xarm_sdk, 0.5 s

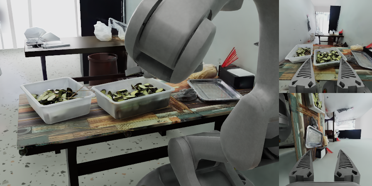R 361 -265 236, 93 -2 -37, 37 -2 93, 119. L 358 250 239, 93 -2 -38, -1 -100 2, 119. Camera -570 611 534, 88 -32 -36, -35 -94 0
right.set_servo_cartesian([360.6, -265.3, 235.8, 111.6, -0.9, 88.7])
right.set_gripper_position(840)
left.set_servo_cartesian([358.4, 250.0, 239.5, 176.5, -67.8, 2.7])
left.set_gripper_position(840)

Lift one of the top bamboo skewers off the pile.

left.set_servo_cartesian([404.5, 222.0, 231.6, 208.5, -55.0, -44.9])
left.set_gripper_position(240)
